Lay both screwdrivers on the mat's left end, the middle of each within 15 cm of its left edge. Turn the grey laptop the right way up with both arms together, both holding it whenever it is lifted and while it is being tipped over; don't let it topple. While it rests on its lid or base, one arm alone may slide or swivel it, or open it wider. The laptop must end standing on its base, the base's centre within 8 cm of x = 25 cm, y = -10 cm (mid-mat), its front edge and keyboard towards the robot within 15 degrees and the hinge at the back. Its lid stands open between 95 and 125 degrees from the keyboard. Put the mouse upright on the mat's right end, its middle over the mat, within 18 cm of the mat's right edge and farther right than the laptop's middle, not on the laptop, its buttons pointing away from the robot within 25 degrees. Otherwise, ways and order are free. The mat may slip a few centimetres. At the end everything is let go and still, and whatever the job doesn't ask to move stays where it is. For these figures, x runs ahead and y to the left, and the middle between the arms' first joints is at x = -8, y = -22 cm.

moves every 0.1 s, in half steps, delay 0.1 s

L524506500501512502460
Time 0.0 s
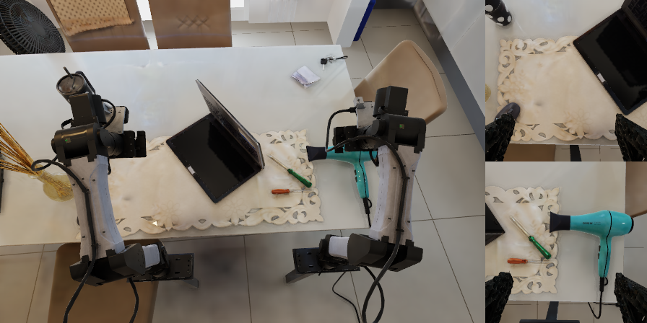C563 R580674355497590544600500506094 L424672349497588547600501505094

L548514498502522503460
L593528493499546506475
L622528486501564509495
L646530478502580513500
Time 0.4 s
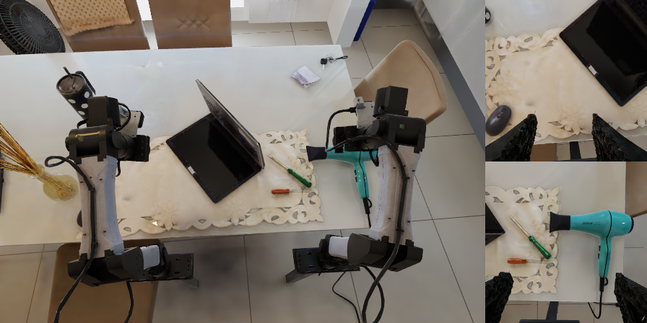C563 R580674355497590544600500506094 L437678348505591542599501485051

L655534477501590516500
L657542480499596520500
L657544483500598524500
L656554489498598528500
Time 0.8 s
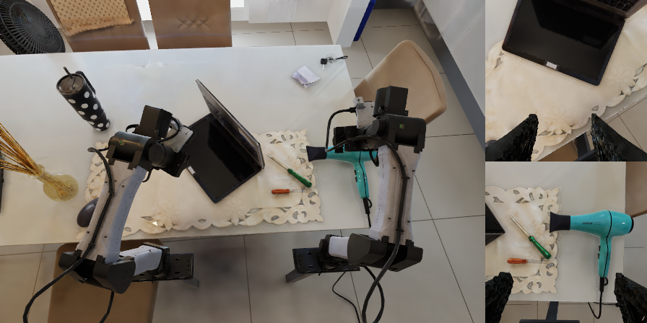C563 R580674355497590544600500506094 L465685342519593532578506437051

L656562493496598532500
L656564496497594531500
L658556499501592529500
L663546506508590521500
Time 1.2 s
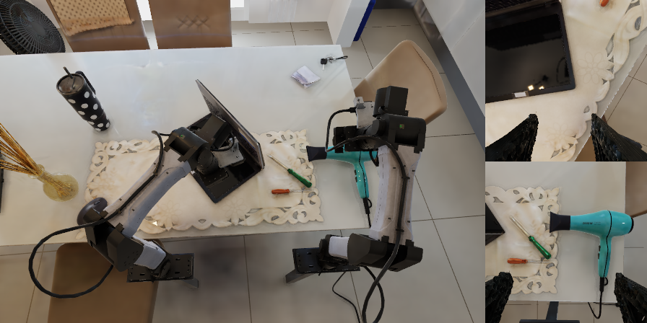C563 R580674355497590544600500506094 L491699338515598514534508406051

L664544507508588519500
L663552510508582511500
L664558515507578507500
L666566521504572495500
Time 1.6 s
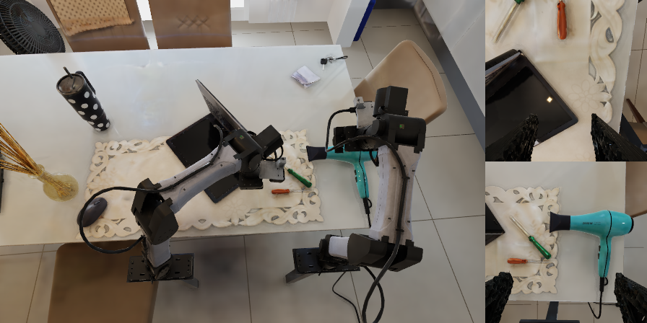C563 R580674355497590544600500506094 L518710338513599509490510401051

L670568527499570484500
L660568547493562469500
L651568558486556459500
L620562563485546454500
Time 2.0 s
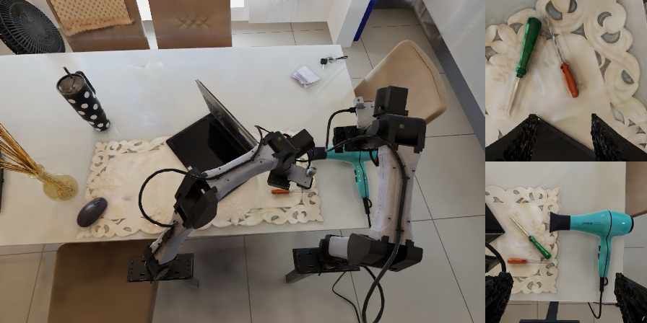C563 R580674355497590544600500506094 L543723345523597503462511408051

L592558572485538454500
L554556560488528465500
L538552544491522472500
L525532514493516483500
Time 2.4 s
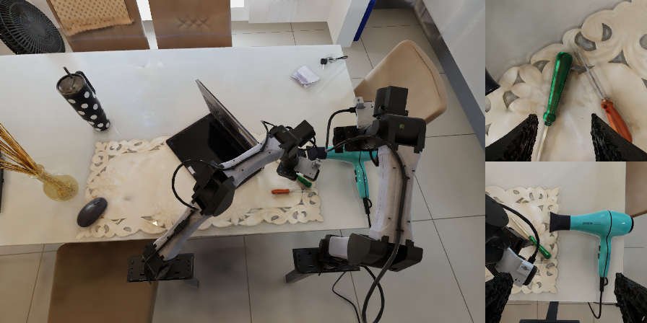C563 R580674355497590544600500506094 L552735357537593495454513412051

L524512500495512486500
L521496495495510489500
L517494496495508489500
L514496495494506492500
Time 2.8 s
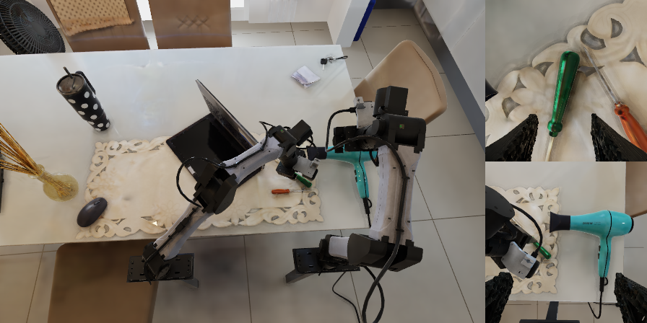C563 R580674355497590544600500506094 L554736358540592494451515414051

L510502493494506495500
L507502495494504495500
L502504496496502498500
L498502497
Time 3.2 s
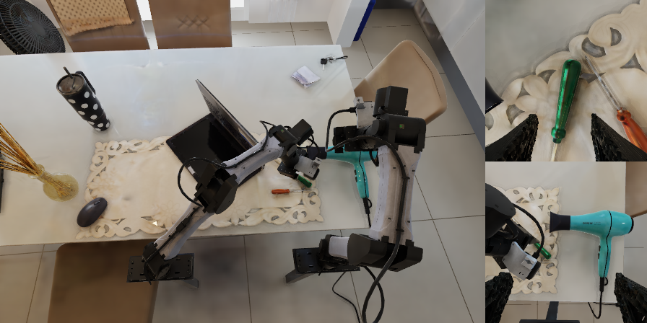C563 R580674355497590544600500506094 L556736357542590491450515415051

L497504500
L496504501
L496504501
L496504501
L496504501
L497504500
L497504500
L497504500
L500520503498498501495
L502538506498496501495
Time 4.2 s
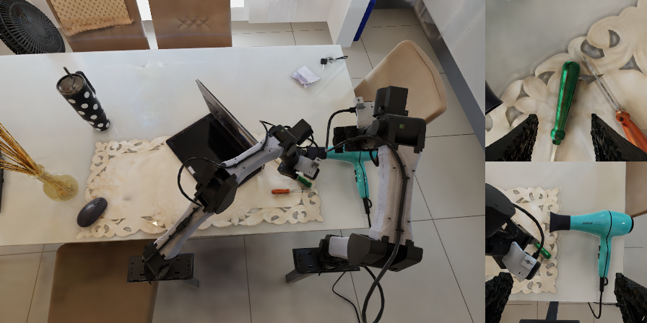C563 R580674355497590544600500506094 L556736357542590490450515415049

L506556508498496501495
L511568509500496500495
L514560510502496499495
L516546509502496499495
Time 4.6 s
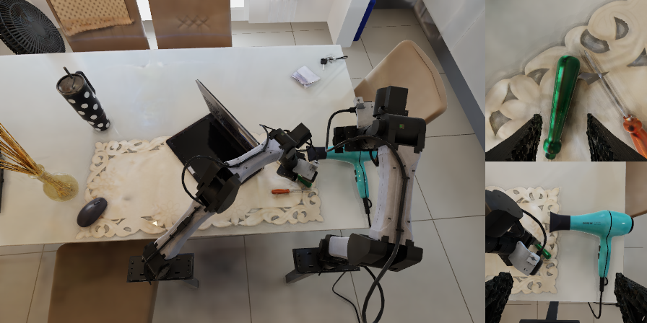C563 R580674355497590544600500506094 L555746357541591489450512414042

L516528509503496498495
L515520507503496498495
L512520506503496498495
L508520504502496499495
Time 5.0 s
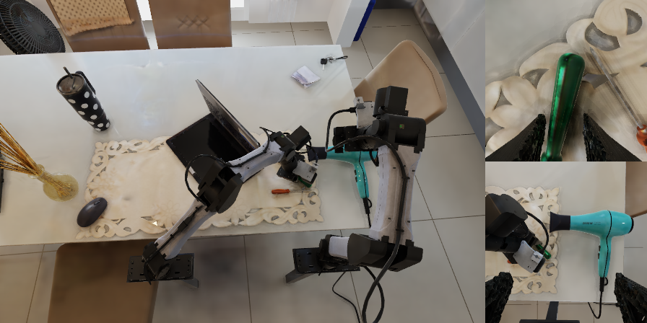C563 R580674355497590544600500506094 L557747358542590490450514414035

L507520503501496502495
L504520502501496502495
L504520502501496502495
L504520502501496502495
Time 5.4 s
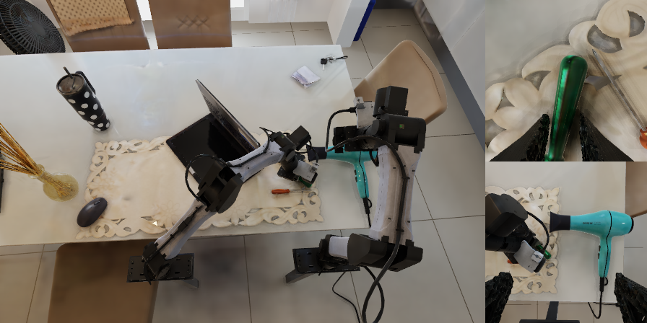C563 R580674355497590544600500506094 L557747358543590490451514414029

L503520500501498502495
L501518502502498503495
L498518501502498503495
L498518501501500504495
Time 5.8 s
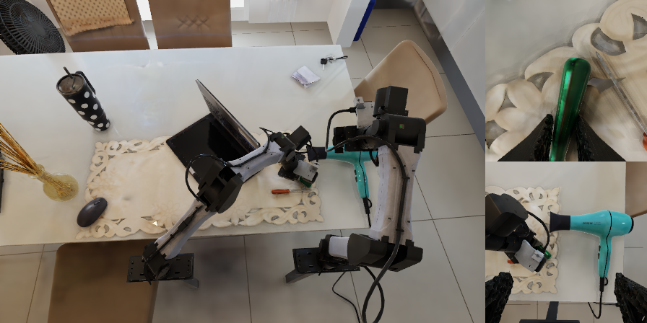C563 R580674355497590544600500506094 L558747358544589490452514414022

L496516501501500504495
L496512501502500506495
L489494491501498512495
L482478481499498516495
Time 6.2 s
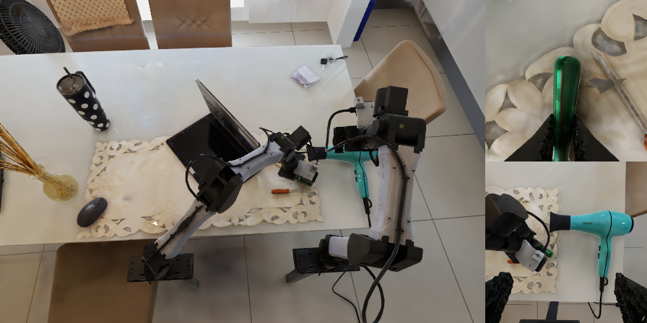C563 R580674355497590544600500506094 L558747358544589490452514414018

L481448477522514524495
L485416471544532528507
L474402450562552537500
L462390429570568544500
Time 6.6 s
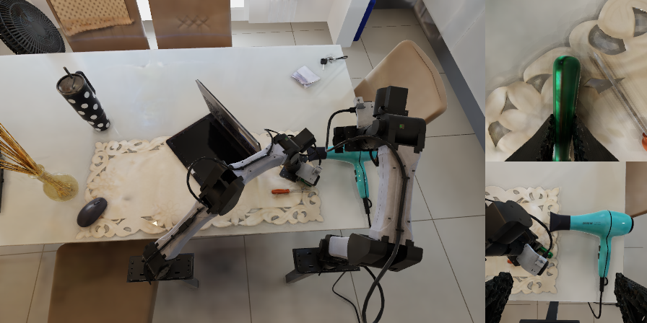C563 R580674355497590544600500506094 L558747356534594500443521421018

L444378420575574548500
L435370428576578547500
L419370440578570545500
L411370453577564541500
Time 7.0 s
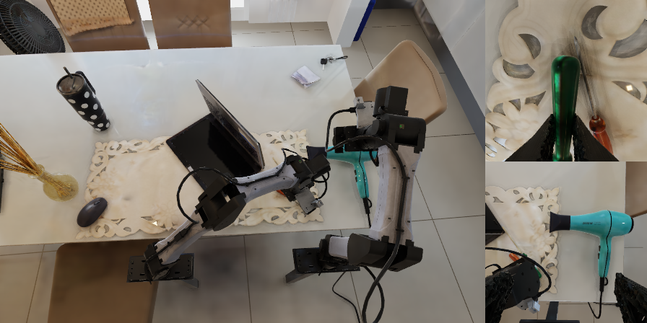C563 R580674355497590544600500506094 L548741339510598519412518456018

L388380459569542532500
L373388465561522521500
L352400484548492506500
L341410499538468491500
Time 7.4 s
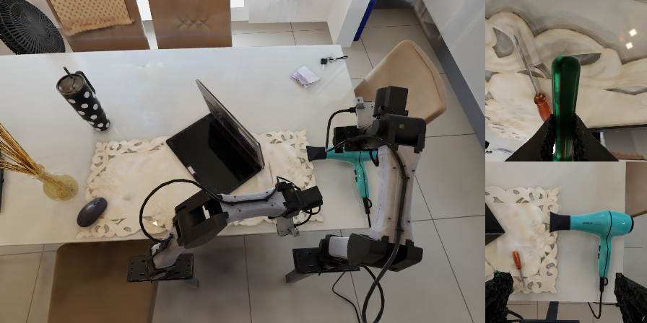C563 R580674355497590544600500506094 L527736327496591541403506477018

L337420521528442478500
L333430534521424468500
L334440548520408462500
L335448550517402459500
